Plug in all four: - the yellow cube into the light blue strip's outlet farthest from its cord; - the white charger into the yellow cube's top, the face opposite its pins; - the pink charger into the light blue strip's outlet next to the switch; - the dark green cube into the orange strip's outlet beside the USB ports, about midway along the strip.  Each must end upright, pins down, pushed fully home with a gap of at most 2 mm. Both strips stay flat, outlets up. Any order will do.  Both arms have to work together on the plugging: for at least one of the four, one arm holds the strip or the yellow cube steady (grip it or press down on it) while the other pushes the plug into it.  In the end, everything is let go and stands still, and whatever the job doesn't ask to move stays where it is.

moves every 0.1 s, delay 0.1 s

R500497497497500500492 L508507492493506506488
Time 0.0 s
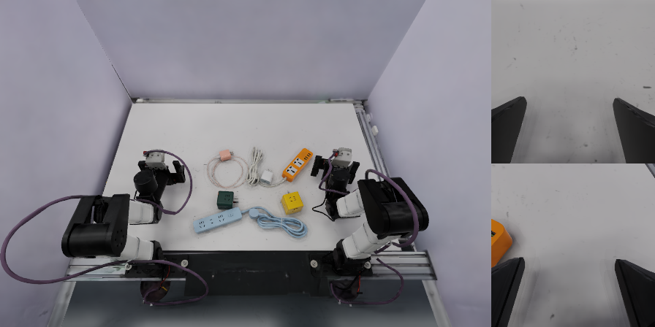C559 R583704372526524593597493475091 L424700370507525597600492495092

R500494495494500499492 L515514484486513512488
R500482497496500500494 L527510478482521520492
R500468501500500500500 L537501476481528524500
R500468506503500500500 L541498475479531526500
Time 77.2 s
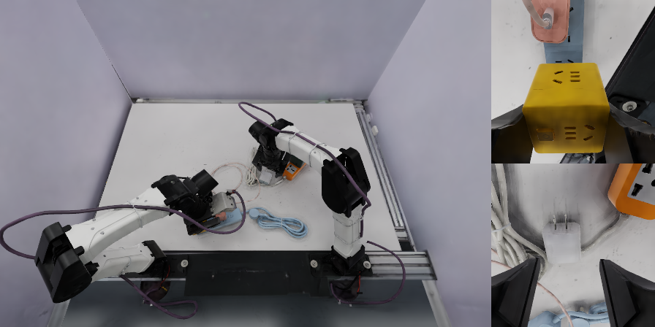C559 R520700362514597521589497455059 L458696311521598504531497405060

L504501506
L503501505
L503501504
L502501504
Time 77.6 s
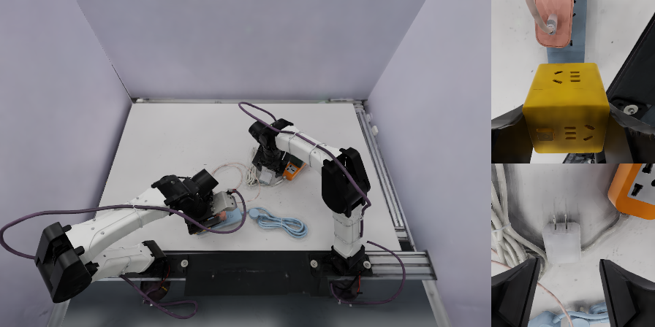C559 R520700362514597521589497455059 L459696311522597505531498405060

L501501503
L501501502
hold
hold
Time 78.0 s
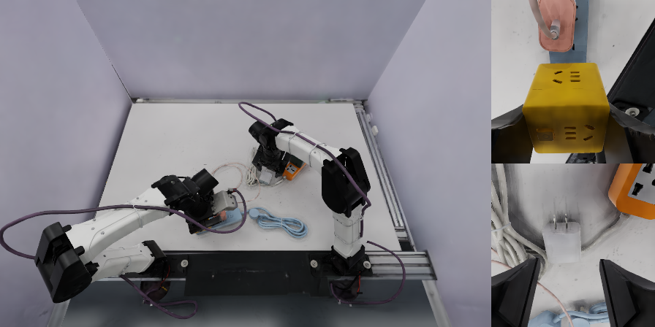C559 R520700362513597521589497455059 L460696312523597506531498405060

hold
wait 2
L499502500
L499505501
L499506501
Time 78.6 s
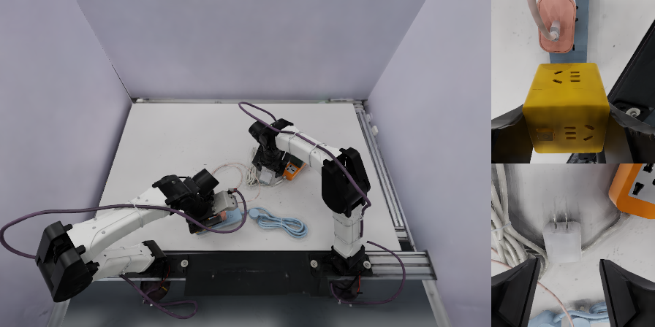C559 R520700362513597521589497455059 L460696312523597505530498405060

L499506501
L500504501
L500504502
L500504501
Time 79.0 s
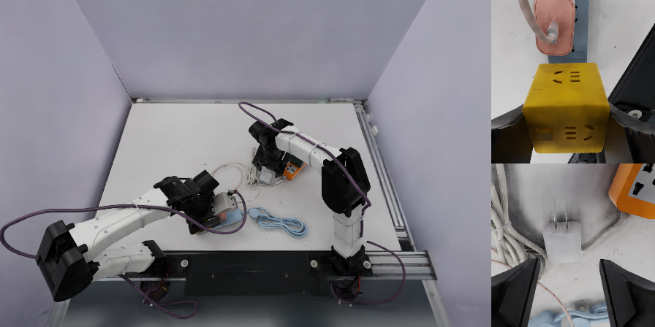C559 R520700362513597521589497455059 L460698312522597505530498405060

L500504501
L500504501
L500504502
L500505501
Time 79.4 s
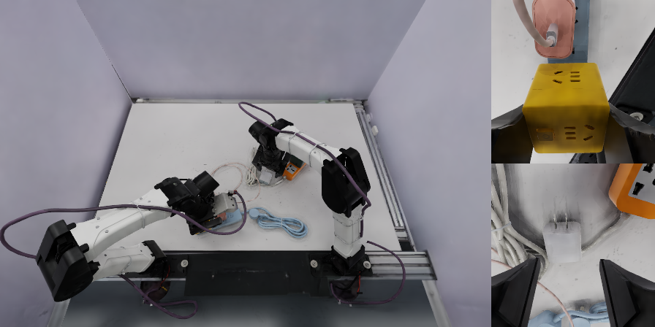C559 R520700362513597521589497455059 L460699312522597505530498405060

L499506501
L499504501
L500502501
hold
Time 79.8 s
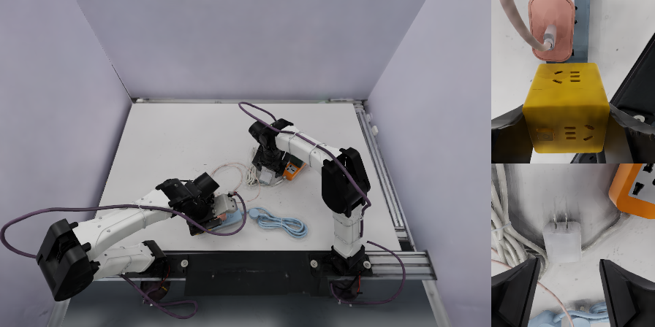C559 R520700362513597521589497455059 L459701312522597505530498405060

hold
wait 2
L499502500
L500504500
L500506500
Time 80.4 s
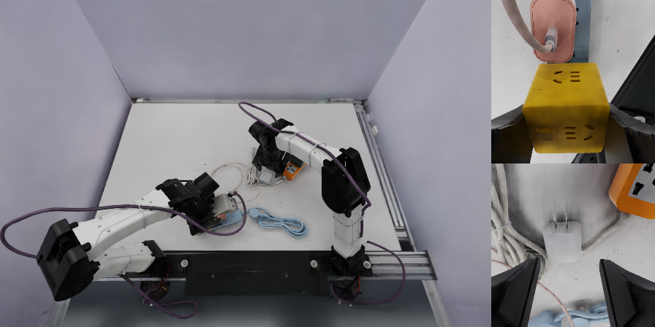C559 R520700362513597521589497455059 L460701312522597505530498405060

L500506501
L500507501
L500508500
L500509500
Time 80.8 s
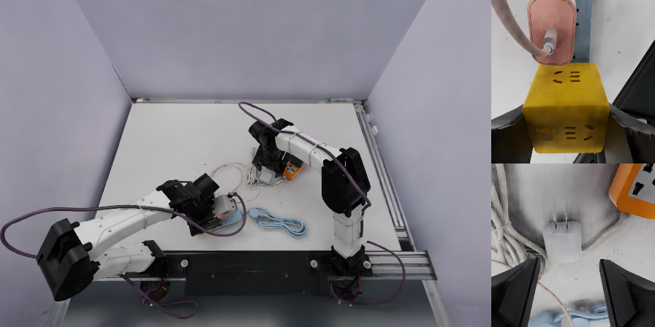C559 R520700362513597521589497455059 L459702312522597506530499405060

L500511500
L500512500
L500511501
L500510501
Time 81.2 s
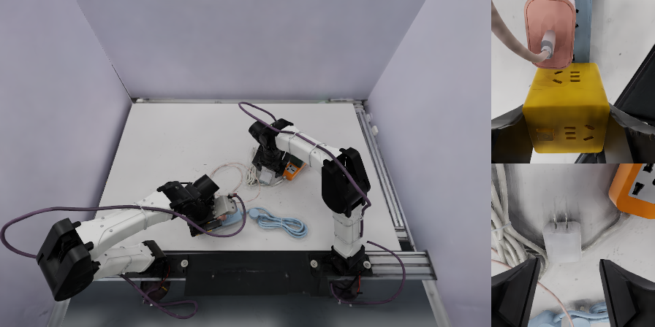C559 R520700362513597521589497455059 L459703312523597506530499405060

L500510501
L500510501
L500510501
L500510501
L500510501
L500510501
L500510501
L500510501
L500510501
L500510501
L500510501
L500510501
R496501500500497500500 L500506500499499500516
R493501500500494500500 L499502499499499501516
R490504501500493500500 L500502500499499500515
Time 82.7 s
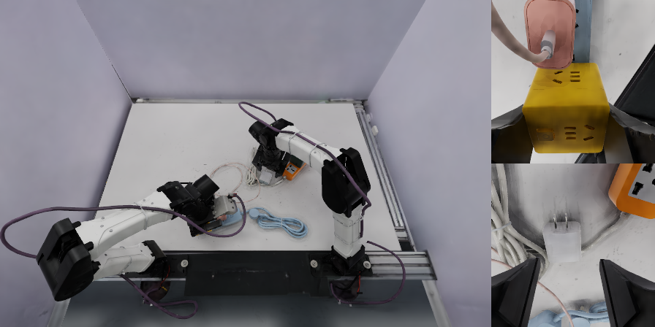C559 R520700362513597521589497455059 L459704312523597506530498405067

R488508503500492501500 L500500501
R489511505501493501500
R490515506501494501500
R491520506500495500500
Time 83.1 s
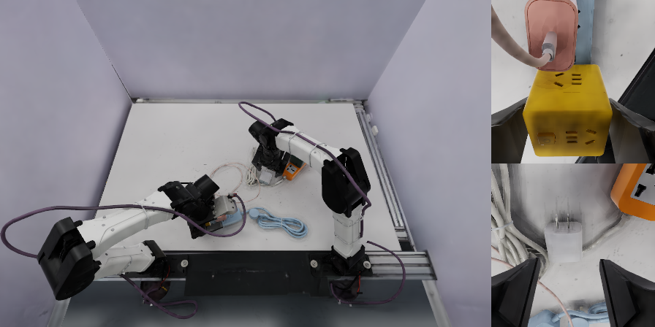C559 R519700362512597522590498457059 L459704312522597505530498405075

R493523505499495500500
R494526505499496499500
R495529504498496499500
R496531503498496498500
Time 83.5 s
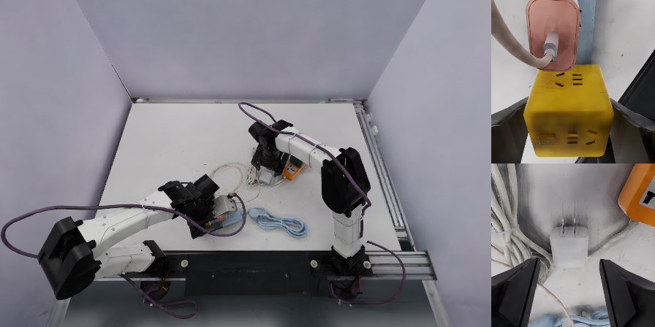C559 R518702363511597524591500458059 L459704312522597505531498405075

R497531504498496498500
R497528503498496498500 L502499499
R497525503498496498500 L502499500
R497522502498497498500
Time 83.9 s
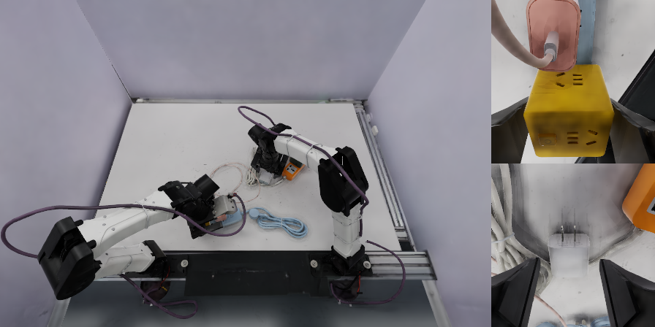C559 R518706364511597523591500459059 L459704312522597505531498405075

R498520501497497498500
R498519501497497498493 L501499500
R498518501497497498493 L501498500
R498518501497497498495
